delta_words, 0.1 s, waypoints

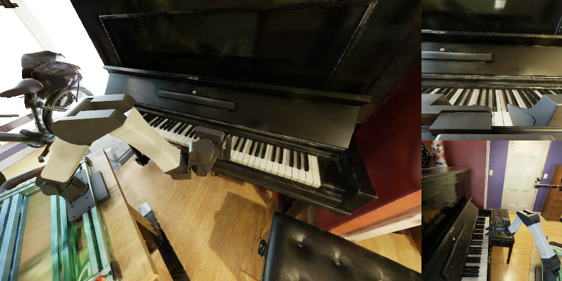R 24 428 408, 42 8 90, 91 -3 -42, 73. Camera 476, -4 71 71, 100 5 0

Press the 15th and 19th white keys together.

R left 1 down 24 near 3 ccw 1 tipleft 1
